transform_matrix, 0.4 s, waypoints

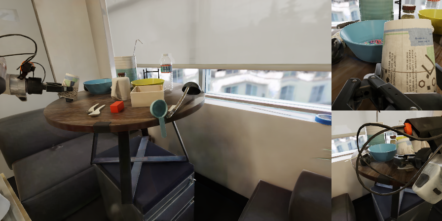R 425 246 60, 93 -29 -23, -30 -95 0, 76. Camera 70 -618 206, 74 58 -34, 60 -80 -5
matrix: 0.218 -0.302 0.928 0.425 -0.073 -0.953 -0.293 0.246 0.973 -0.004 -0.230 0.060; gripper: 0.076

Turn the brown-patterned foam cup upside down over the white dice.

matrix: 0.225 -0.321 0.920 0.413 -0.079 -0.947 -0.311 0.241 0.971 -0.003 -0.238 0.046
